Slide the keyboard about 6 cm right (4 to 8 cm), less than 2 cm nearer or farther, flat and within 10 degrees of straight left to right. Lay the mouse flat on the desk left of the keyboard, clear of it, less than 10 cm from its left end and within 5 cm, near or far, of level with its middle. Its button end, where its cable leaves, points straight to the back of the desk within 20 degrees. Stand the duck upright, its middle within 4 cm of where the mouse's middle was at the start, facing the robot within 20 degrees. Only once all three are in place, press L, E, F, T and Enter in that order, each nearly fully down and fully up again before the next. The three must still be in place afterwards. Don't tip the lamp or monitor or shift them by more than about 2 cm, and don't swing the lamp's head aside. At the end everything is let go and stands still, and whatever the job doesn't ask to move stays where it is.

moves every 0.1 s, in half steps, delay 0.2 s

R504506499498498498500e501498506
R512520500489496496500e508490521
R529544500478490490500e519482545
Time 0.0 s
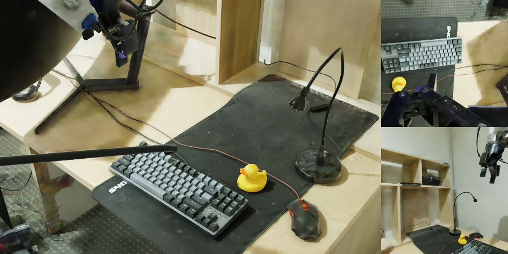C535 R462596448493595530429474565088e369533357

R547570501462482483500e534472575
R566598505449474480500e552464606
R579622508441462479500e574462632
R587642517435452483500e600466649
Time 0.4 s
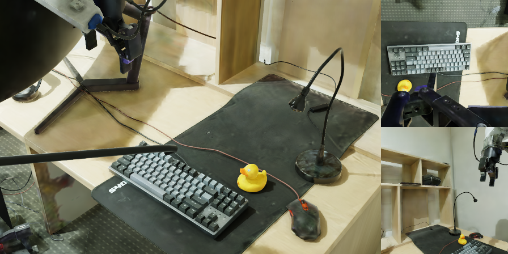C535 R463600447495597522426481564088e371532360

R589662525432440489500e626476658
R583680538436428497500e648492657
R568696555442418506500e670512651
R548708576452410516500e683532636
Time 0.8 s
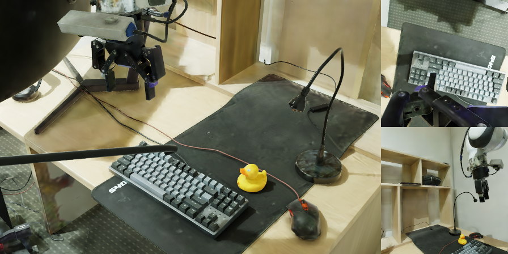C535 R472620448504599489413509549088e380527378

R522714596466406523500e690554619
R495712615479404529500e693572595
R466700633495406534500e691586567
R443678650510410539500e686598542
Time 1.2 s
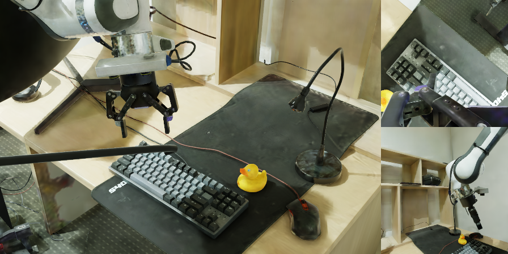C535 R477654457512592463401512498088e406530400

R427646664523418540500e673606520
R420610669532426538500e656608503
R422574669540436535500e636606488
R430542657543448530500e616598480
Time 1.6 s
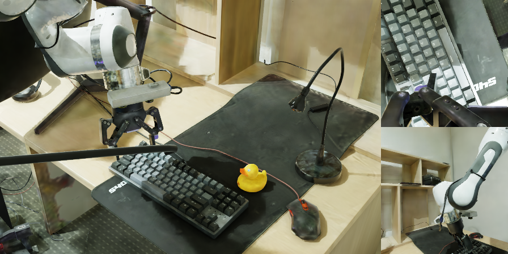C535 R466681477512595470412497453088e431542408

R442516638540458525500e595586475
R459500610535468519500e572572475
R475494579525478513500e551552479
R491496547518488507500e532532485
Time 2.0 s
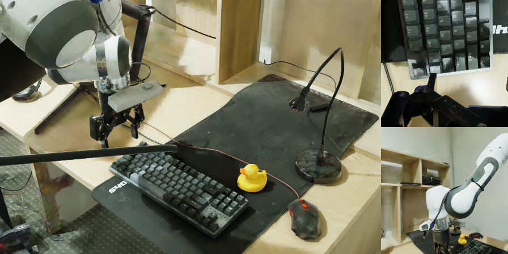C535 R454687498504599491428496431088e446555406

R499496527511492504500
R505496515506494501500
R506496511504496499500
R508496509
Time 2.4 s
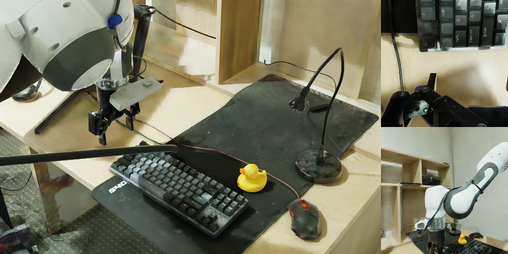C535 R452687505499600498432498427088e452560405

R507496507
R505496505
R503498504
hold
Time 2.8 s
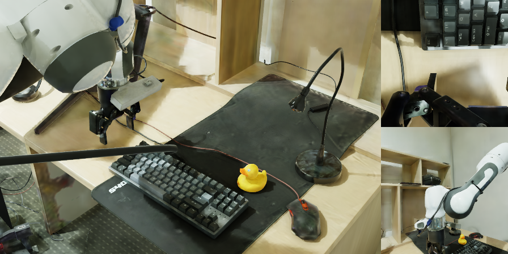C535 R452687506499600499432499426088e452561404

hold
hold
hold
R502514498500500500460
R502530498500500500460
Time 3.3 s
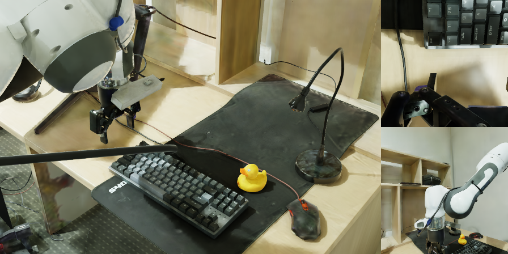C535 R452687506500600500433500426088e452561404

R499544496500500500460
R497556496500500502460
R494562499500502502460
R492562502500502500460
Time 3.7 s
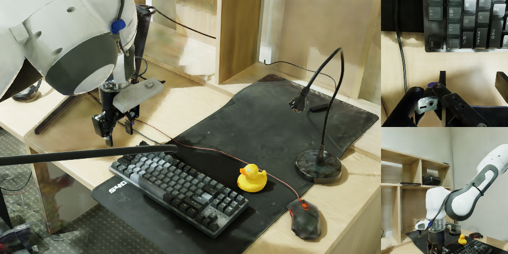C535 R453689506500600500434500425061e453562405

R500548498498504500460
R507534494498504498464
R517518492500506498473
R520508490500504498483
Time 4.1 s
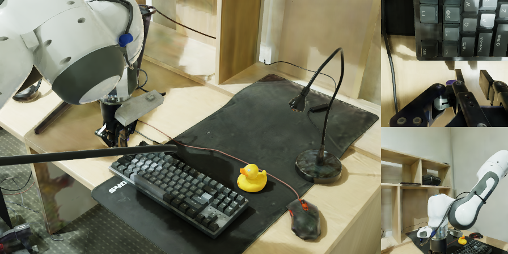C535 R453696505499600501435500424027e455566406

R523502485500504498493
R525498481
R529496474
R536496466
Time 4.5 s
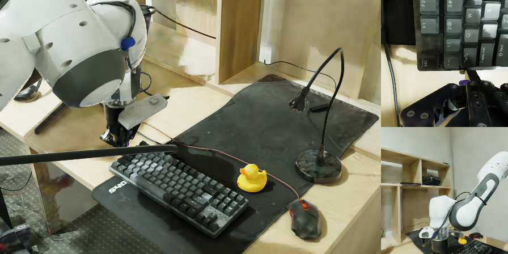C535 R455698503499600501434500425000e456567405

R544494456
R549494451
R549494449495502497500
R541494453493502495500
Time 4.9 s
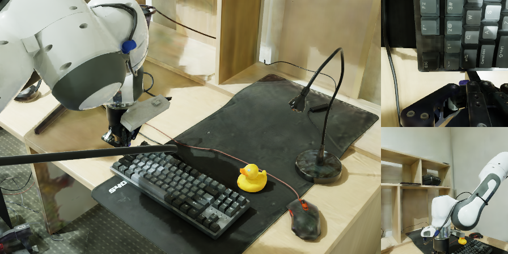C535 R457698503498600503434500425000e457567403

R537494454493502495500
R537494454491502496500
R539494451491502494500
R541494449491502494500
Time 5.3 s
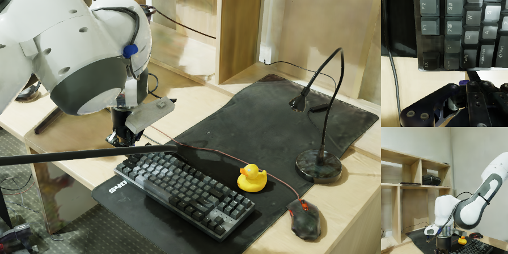C535 R459697501497600504434501425000e457567400

R541494449491502494500
R537494452491502494500
R534494454491502494500
R532494457491502494500
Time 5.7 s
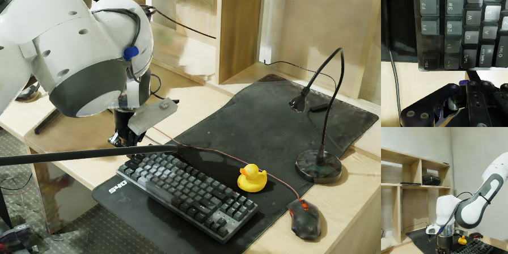C535 R461697500497600504434501425000e458567399

R530494457491502494500
R528494459491502494500
R528494459491502494500
R528494459491502494500
R528494459491502494500
R528494459491502494500
R528494459491502494500
R528494459491502494500
R528494459491502494500
R528494459491502494500
R528494459491502494500
R500500500500500500500
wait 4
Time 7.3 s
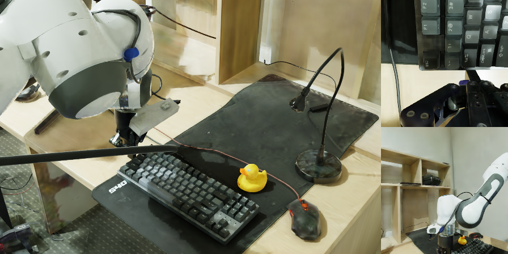C535 R461697499497600505434501425000e458567398

R505498493495502497500
R508494490491502496500
R513492485491502494500
R516490480489502494500
R520490476489502494500
R523488471489502494500
R527488470489502494500
R530488465489502494500
R533488461489502494500
R535488460489502494500
R535488460488502492500
R535488460488502492500
R533488461488502492500
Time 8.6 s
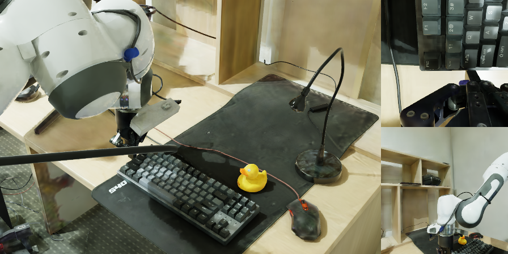C535 R462697499496600505434501425000e458567398

R533488461488502492500
R533488461488502492500
R530488465491502494500
R520490476493502495500
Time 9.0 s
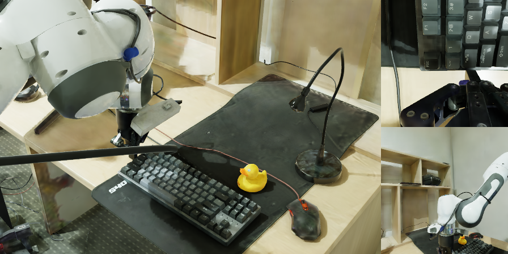C535 R462697498497600504434501425000e458566398

R506494489
R497498495
R490502500
R485506505
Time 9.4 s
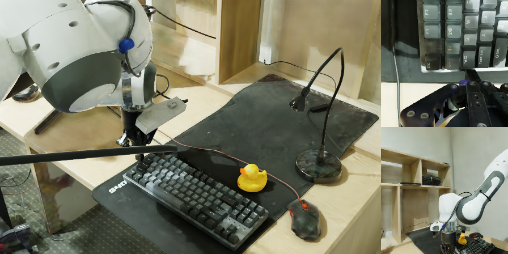C535 R467695494500600500433500426000e456564397

R487506507
R487506507
R487506509
R490504510
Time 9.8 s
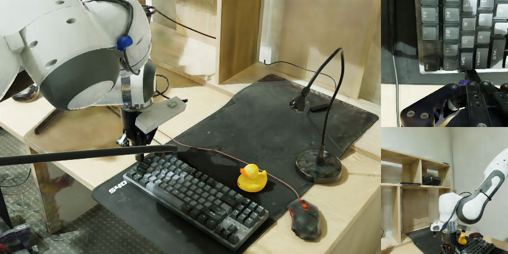C535 R467695493501600499433499426000e455563397

R492504512
R492502512
R494502511
R486460513502500502525
R480420514502500502525
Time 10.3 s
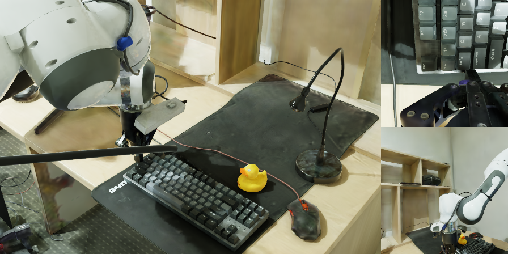C535 R467695493500600498433499426000e455562397

R503386493507506503540
R532370459506510501540
R560402422508514500537
R572444402508516500528
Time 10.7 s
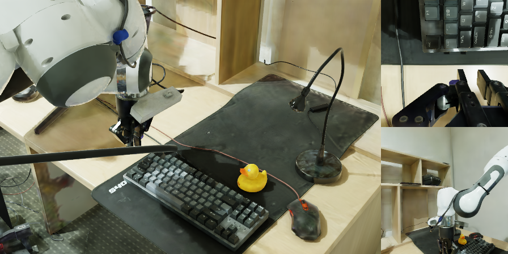C535 R464686497497600503431500428025e454560394

R569478398509518502519
R546494427509512504510
R543496438513512503505
R546492444515514503500
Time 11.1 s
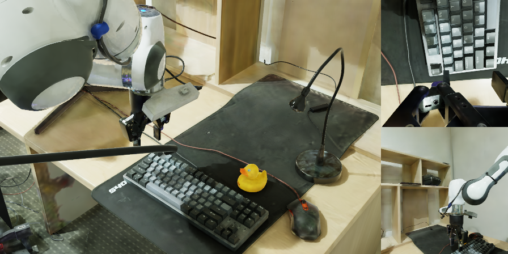C535 R474677487497600506425502434057e450553383

R553490440517516505500
R545490450515512503500
R548490447515514505500
R549490449517514505500
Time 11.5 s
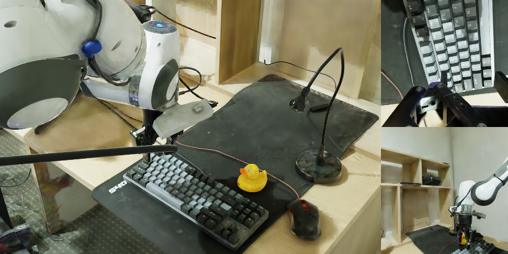C535 R482678475495599512419503441062e449553373

R556490444520516506500
R545490458517512505500
R546492456518514507507
R548492455520514506507
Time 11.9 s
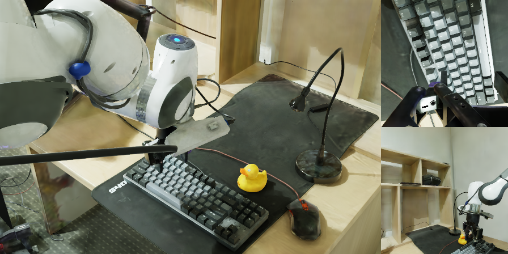C535 R489678467494598517415504448062e447554366

R557492450522516506506
R549490459519512504500
R554490456519514504500
R558490455519516504500
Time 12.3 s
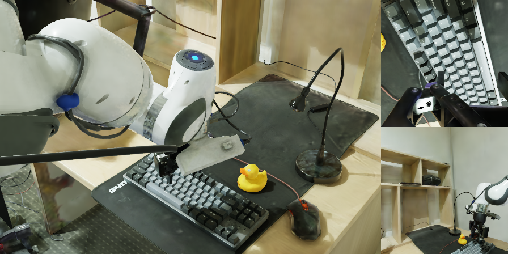C535 R497679457493597525410505457069e446557356

R569490449522518506500
R559490459517514505500
R563492457519514504508
R564496452519514504508
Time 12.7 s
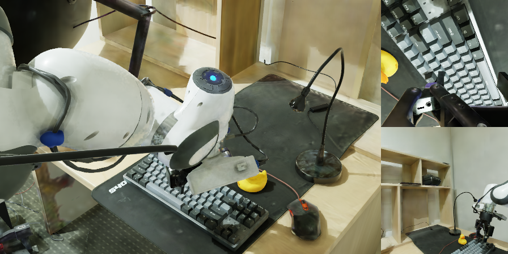C535 R505679449493595532406505466070e445560348

R572496444519516504506
R560496453517512503500
R561496451517514505500
R563496448517514505500
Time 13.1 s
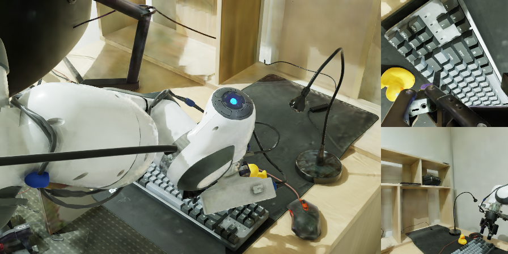C535 R512679442494592538404504473078e444564342

R571498439518516507500
R559498449515512505500
R563498448515514505507
R567498448517514505507
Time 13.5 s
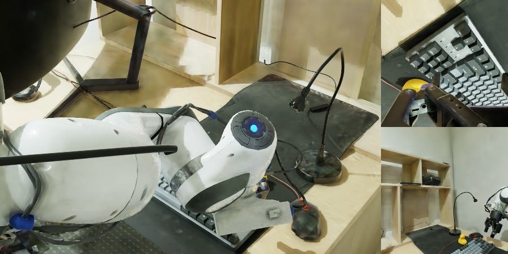C535 R521679433496589545401504484078e443570336

R574498442518516507505
R561498451515512505500
R571500467513512505500
R582502481513512505500
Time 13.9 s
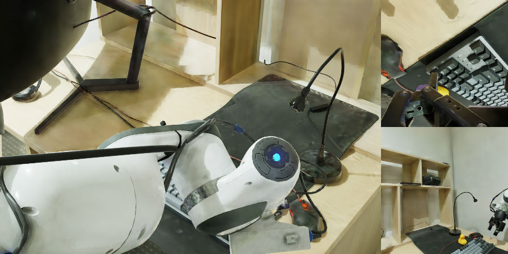C535 R530680425498586551400502493085e442575331

R596504489511514506500
R580504494509510504500
R580508514505508503500
R580508533503506504500
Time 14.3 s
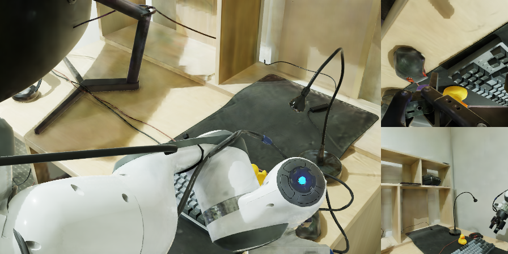C535 R539680421501583556400501500084e444580330

R584510542501506504500
R573508536499506504500
R566510532497506505500
R555510521497506505500
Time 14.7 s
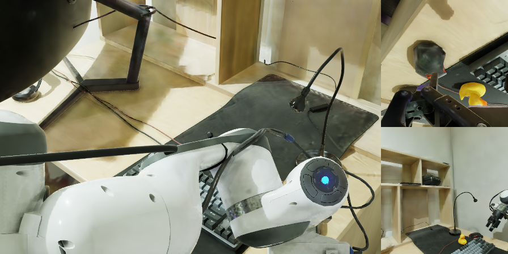C535 R550680425503582558400501504084e450585335

R550510514497506505500
R543512510499506506500
R536512507499506506500
R529512504499506506500
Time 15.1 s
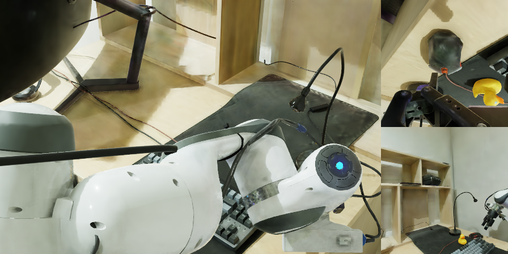C535 R557680432504582557400502505084e456588342

R527514501497506507500
R522514500497504507500
R522514498497504507500
R522512498497504507500
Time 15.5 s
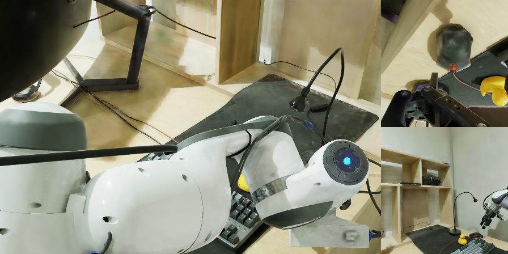C535 R562680435505582557400502506084e459590345

R517512494497504507500
R513512491499504506500
R508514488499504506500
R505514487499504506500
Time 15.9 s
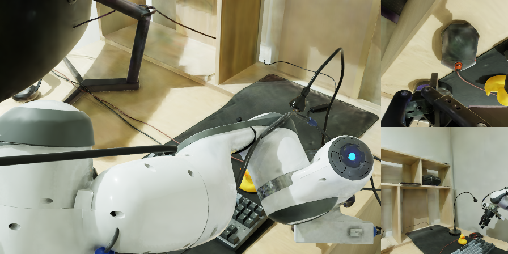C535 R564680437505582556400502506084e460591348

R503514485499504506500
R503514485499504506500
R504512489499504506500
R503508493
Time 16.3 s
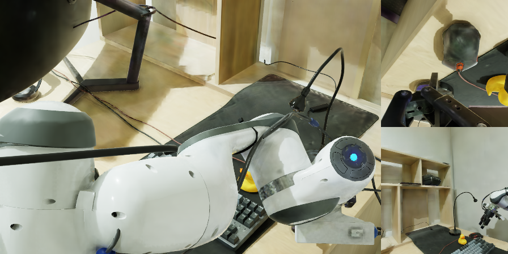C535 R565681436505582556400501507084e460591348

hold
hold
hold
hold
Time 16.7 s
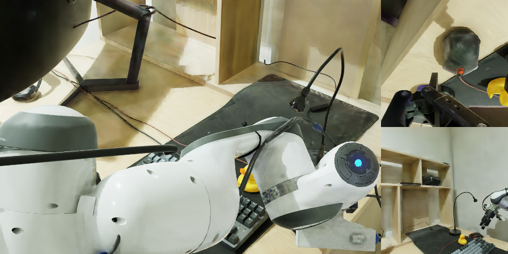C535 R565682435504583556400499509084e461592348

hold
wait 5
R503522516494494499500
R509546533490490500500
R514554540487490498500
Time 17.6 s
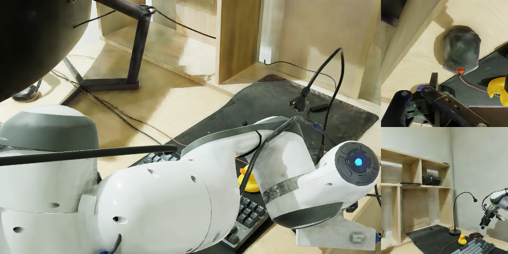C535 R565682435504583556400499508084e461593349

R516568550491490498500
R516578550495494497500
R513566534497496496500
R513562526
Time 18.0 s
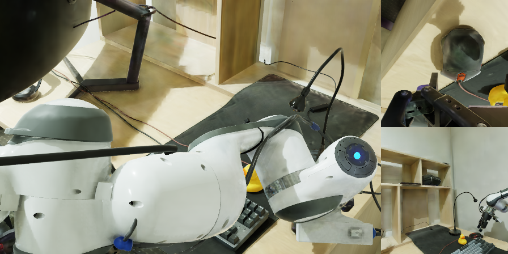C535 R565689441501585552400498505084e464595355

R515556522
R515540515501498494500
R515528511501498494500
R514516507501498494460
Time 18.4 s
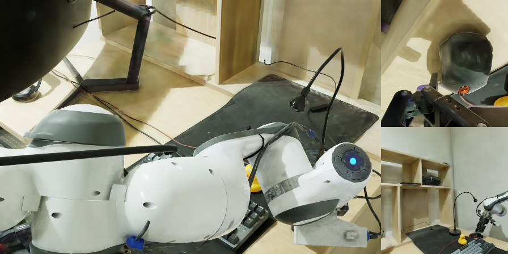C535 R565697445499586551400496504084e467600360

R513512503501498494460
R511510502501498494460
R507512503501498494460
R505512505501498494460
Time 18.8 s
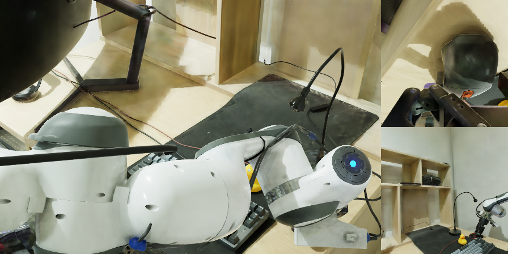C535 R566698446499586551400496505072e467602361

R503512505501498496460
R501512504502498498460
R498512502502498498460
R498512502
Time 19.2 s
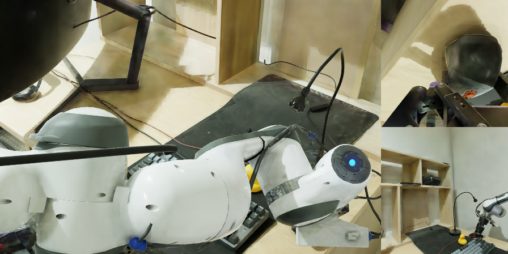C535 R567698446501586551400499504061e467602361

R498512502
R498512502
R496512501
R497494496
R496476493
R495454476
R496430462
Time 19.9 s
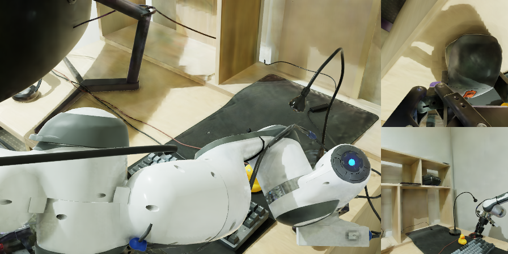C535 R567698446501586551400499503061e467602361

R493410444
R484398432
R476416444
R470438463497498507490
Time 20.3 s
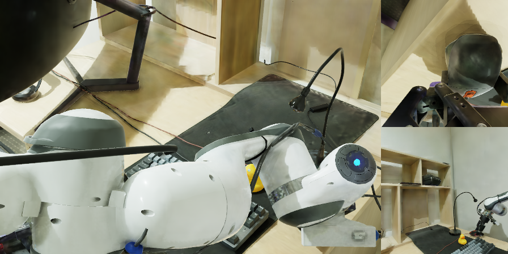C535 R570693443504585553400501504061e466601359

R468460484497498507490
R469472496497498507490
R471474498497498507490
R474472495497498507490
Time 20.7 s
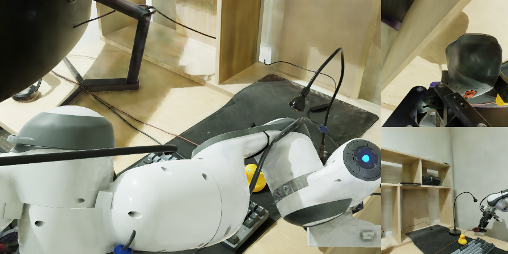C535 R570687437504585552400502504061e464597355

R478472492497500507490
R484476491
R491486494
R495494497
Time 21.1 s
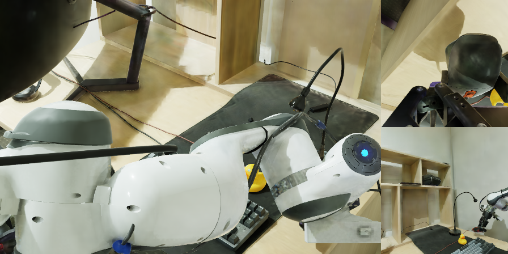C535 R568685438502586552400500503061e464595354

hold
R501506504
R503506504
R505504503
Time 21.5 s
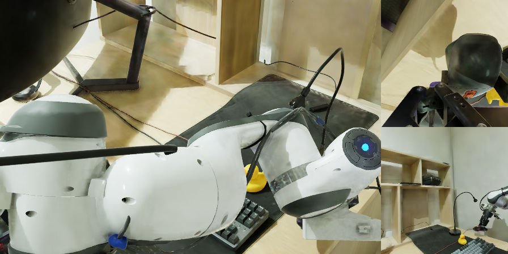C535 R566683437501586551400499503061e463592353

R507504503
R507504503
R507504503
R507504503
R507504503
R473478479506504499490
R440452455512506498490
R404428438516510497490
R375410426514510497490
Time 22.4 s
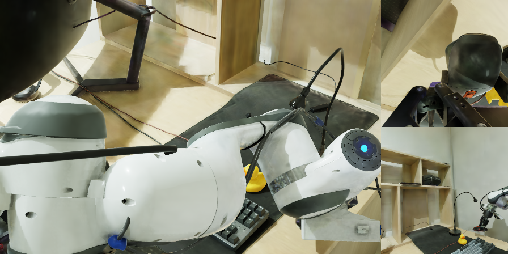C535 R566683437501586551400498504061e463592353

R390428443508508498490
R390444473502508500490
R395458503502510498490
R393460524502512498490
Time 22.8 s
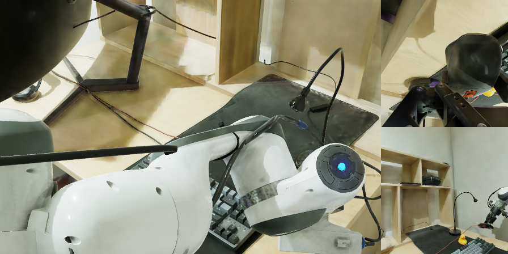C535 R554673426504580559400498510061e451585336

R414464520499510496490
R419470525497510496490
R423476534495512495490
R420478547495514495490
